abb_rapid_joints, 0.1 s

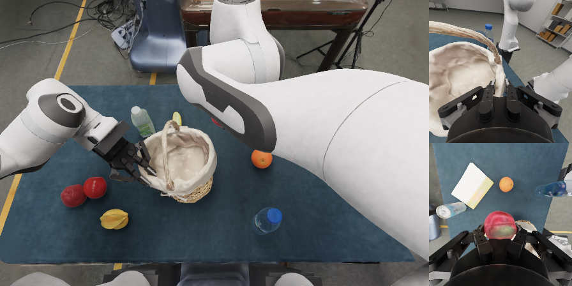R joints -1 0 22 -120 5 117 60, 483 -38 269, -9 4 -99, -99 -8 9, 66. L joints -26 -4 38 -142 -31 96 94, 319 178 209, -45 -64 -62, -88 45 17, 21. Camera 131 -24 854, 41 2 -91, 1 -100 -2
T_ROB_R: MoveAbsJ [-0.6,0.4,22.5,-120.5,4.5,116.8,60.2], vmax, fine, tool0;
T_ROB_R: g_MoveTo 66.4;
T_ROB_L: MoveAbsJ [-26.4,-4.3,37.6,-142.1,-31.2,96.4,93.5], vmax, fine, tool0;
T_ROB_L: g_MoveTo 21.3;

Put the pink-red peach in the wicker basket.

T_ROB_R: MoveAbsJ [1.0,-3.9,23.7,-124.8,9.4,116.4,60.0], vmax, fine, tool0;
T_ROB_R: g_MoveTo 27.0;
T_ROB_L: MoveAbsJ [-27.4,1.8,37.2,-144.0,-39.8,98.2,100.6], vmax, fine, tool0;
T_ROB_L: g_MoveTo 0.0;
